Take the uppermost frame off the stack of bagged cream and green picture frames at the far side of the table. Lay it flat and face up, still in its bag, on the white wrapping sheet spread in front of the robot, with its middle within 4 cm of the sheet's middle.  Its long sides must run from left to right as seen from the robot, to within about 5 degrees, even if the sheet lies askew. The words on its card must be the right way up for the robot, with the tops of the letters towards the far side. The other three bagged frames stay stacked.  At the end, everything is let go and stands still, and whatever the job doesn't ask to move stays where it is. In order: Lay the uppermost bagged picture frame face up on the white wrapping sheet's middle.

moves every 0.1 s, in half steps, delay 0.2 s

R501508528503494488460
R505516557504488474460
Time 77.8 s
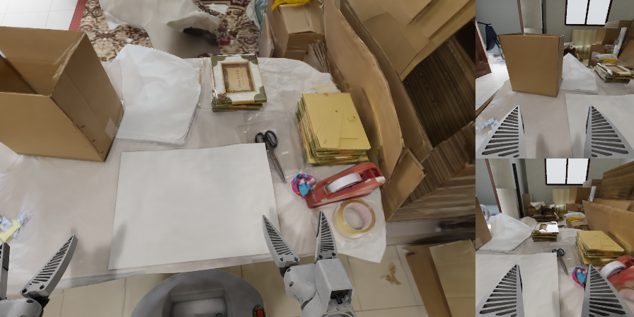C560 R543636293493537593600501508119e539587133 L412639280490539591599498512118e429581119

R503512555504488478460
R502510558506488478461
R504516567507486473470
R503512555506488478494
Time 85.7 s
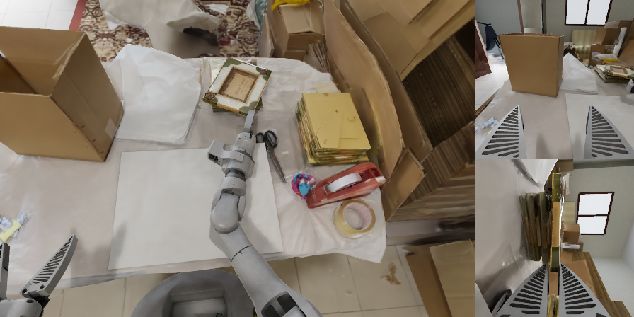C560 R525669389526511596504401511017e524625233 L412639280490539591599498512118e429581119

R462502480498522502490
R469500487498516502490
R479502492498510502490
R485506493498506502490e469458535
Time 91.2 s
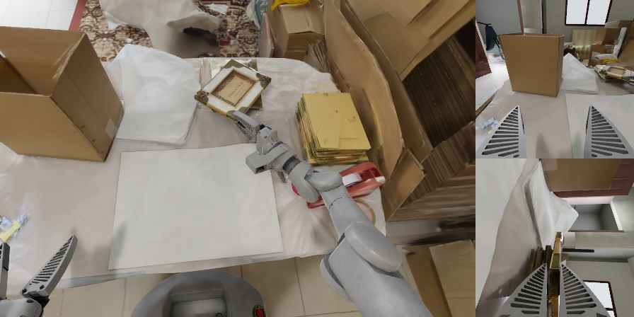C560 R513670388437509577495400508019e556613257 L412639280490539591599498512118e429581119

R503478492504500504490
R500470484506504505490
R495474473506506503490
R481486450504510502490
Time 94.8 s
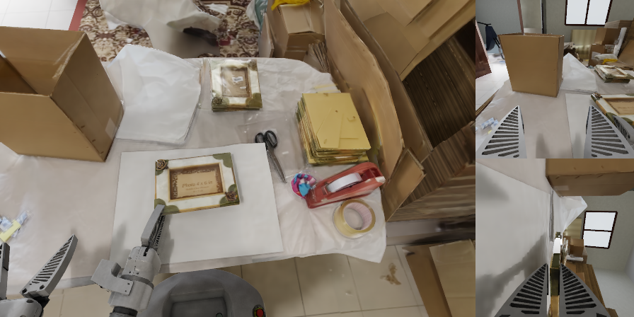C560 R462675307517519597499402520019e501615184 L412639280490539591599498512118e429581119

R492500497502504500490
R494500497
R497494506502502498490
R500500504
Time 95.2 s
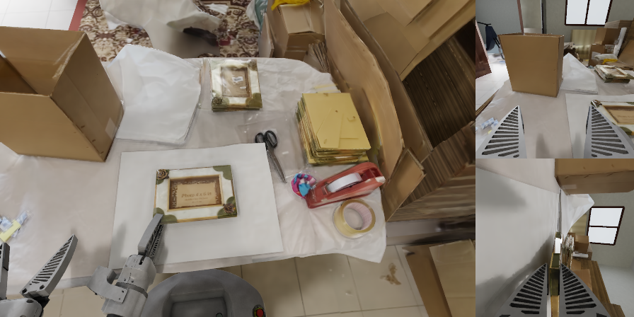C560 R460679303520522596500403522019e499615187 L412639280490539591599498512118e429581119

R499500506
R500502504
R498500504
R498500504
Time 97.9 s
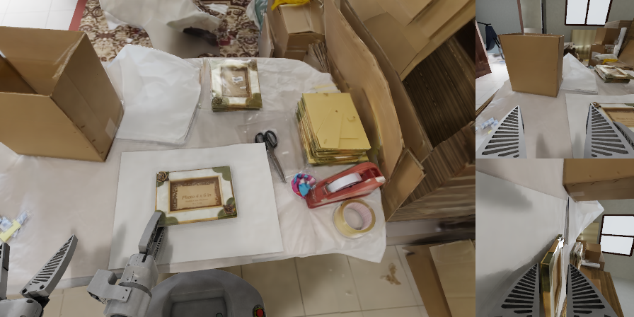C560 R462675300509536593498407536050e515621178 L412639280490539591599498512118e429581119

R536426477490486501540
R538424480490486501533e561482431
R524456482492492501522e531480447
R506494478492498503508
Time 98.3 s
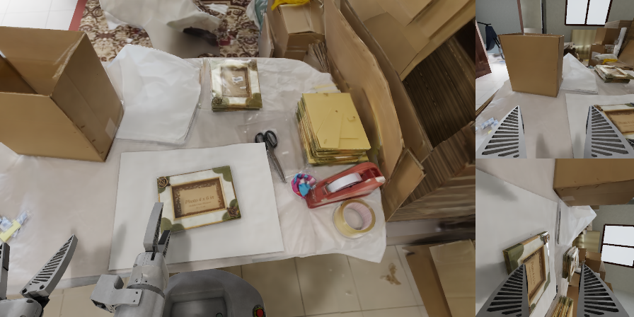C560 R469658299500539592494408539112e528623171 L412639280490539591599498512118e429581119

R501506486
R503502490
R503502492
R503502492
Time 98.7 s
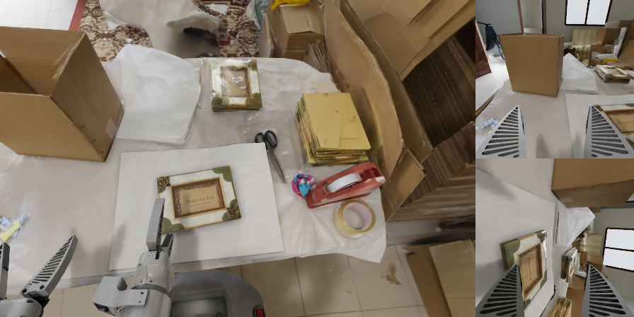C560 R469657297499541591494409541119e530621166 L412639280490539591599498512118e429581119

R501502494
R501500494
hold
hold
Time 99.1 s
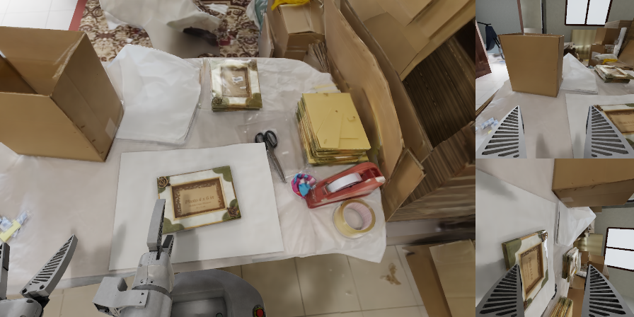C560 R469657296499542591495409542119e530621166 L412639280490539591599498512118e429581119

hold
hold
R499526492500500502460
R497552486498500502460
R496566484496502502460
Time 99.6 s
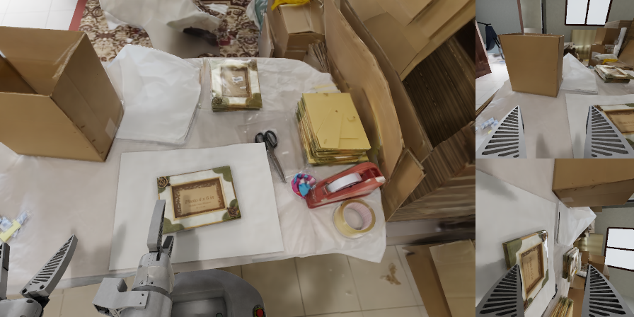C560 R469659295498542591496409542100e531621165 L412639280490539591599498512118e429581119

R495562485496502504460e485488487
R495560485496502504460e482484480
R492568477494502503460
R496564484496502502474
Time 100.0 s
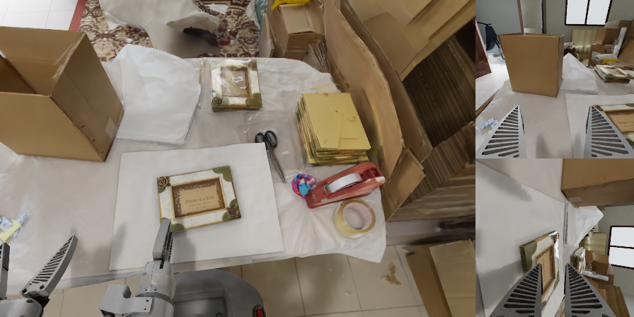C560 R469671292499544590498410544026e530621165 L412639280490539591599498512118e429581119

R499556490498502502494
R498546500
R499542506
R499534514e484498504
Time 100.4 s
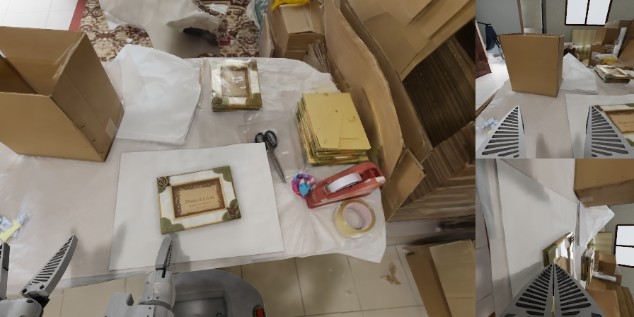C560 R467683289498547589500411547000e528620165 L412639280490539591599498512118e429581119

R496526516e478494502
R489516515
R488510517
R488504521
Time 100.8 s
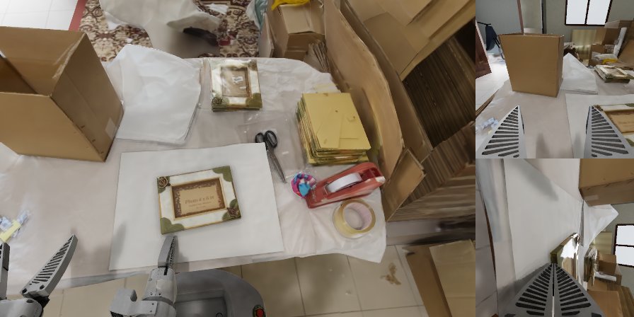C560 R467688291499546589500411546000e525620166 L412639280490539591599498512118e429581119

R486504521e477496508
R491504515e482494502
R491502511
R491500511
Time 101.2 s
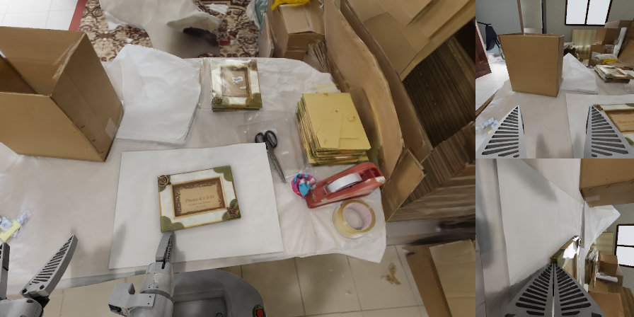C560 R465688295499546589500411546000e522620168 L412639280490539591599498512118e429581119

R491498513
R495498512
R495500512
R495500514
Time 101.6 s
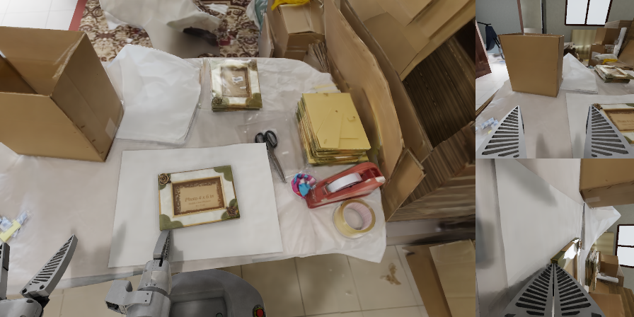C560 R464688296499547588500412547000e521620168 L412639280490539591599498512118e429581119

R493500515
R493500513
R495500510
R497500506
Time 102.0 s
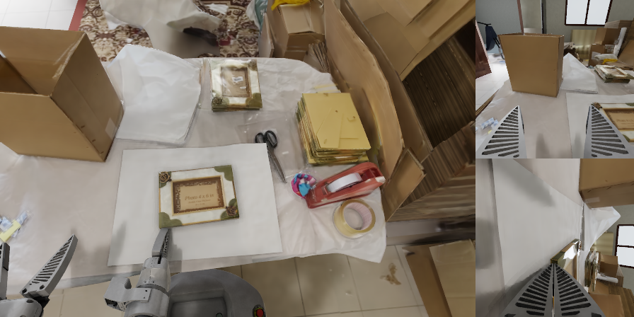C560 R463688297499546589500411546000e520620170 L412639280490539591599498512118e429581119

R499502506
R499502506
hold
hold
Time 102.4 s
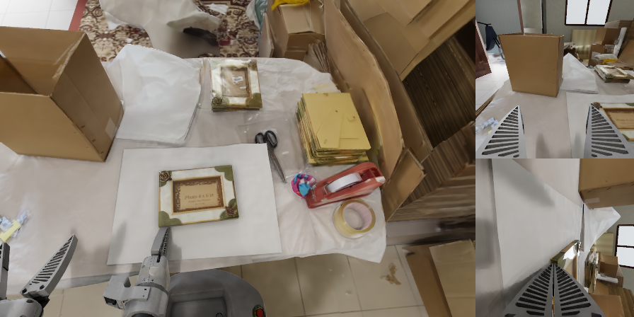C560 R463688298499546589500411546000e519620170 L412639280490539591599498512118e429581119

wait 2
R505480492
R509462487
R513438487498496500540
R519428492496496500540
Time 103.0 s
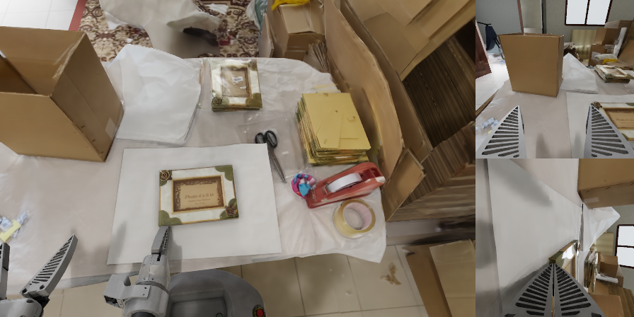C560 R463684298499546589500411546000e521620169 L412639280490539591599498512118e429581119

R520418496498496500540
R520416498498494500540
R522414498496494500540
R522414500496494500540e513484469
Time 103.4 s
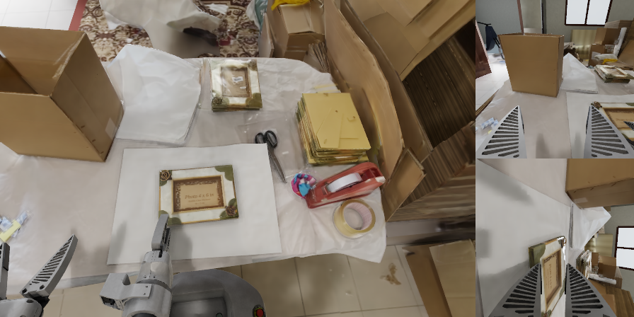C560 R467669298496548588498412548061e526620165 L412639280490539591599498512118e429581119

R514450499498496502540e504486476
R505486494500500502528
R503502494500500500512
R502502496
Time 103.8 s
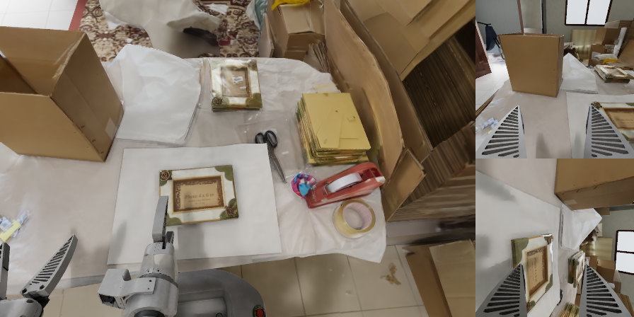C560 R470657298494549587497413549116e529618162 L412639280490539591599498512118e429581119

hold
hold
hold
hold
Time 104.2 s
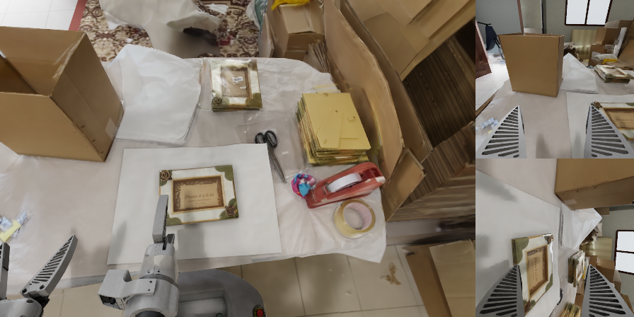C560 R470658298494549587497413549118e529618161 L412639280490539591599498512118e429581119

hold
hold
hold
hold
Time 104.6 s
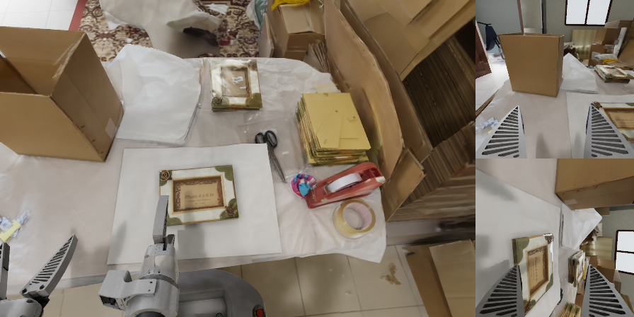C560 R470658298494549587497413549118e529618161 L412639280490539591599498512118e429581119

hold
hold
hold
hold
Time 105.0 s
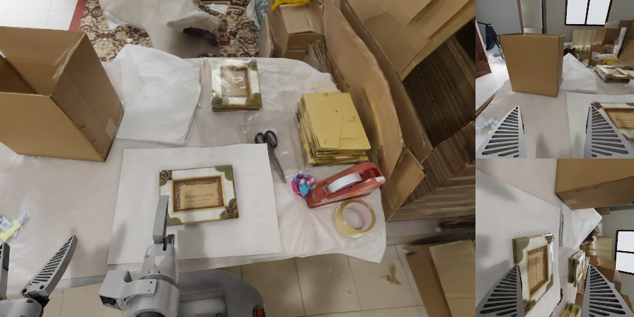C560 R470658298494549587497413549118e529618161 L412639280490539591599498512118e429581119

hold
hold
hold
hold
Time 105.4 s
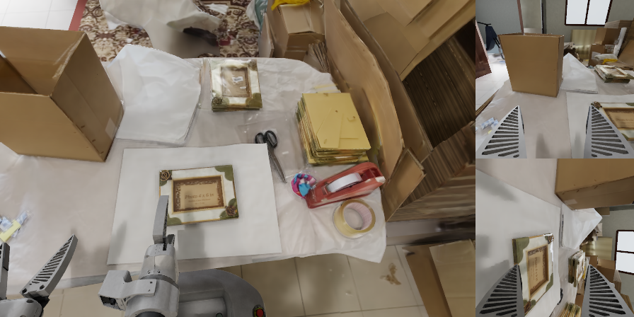C560 R470658298494549587497413549118e529618161 L412639280490539591599498512118e429581119

done
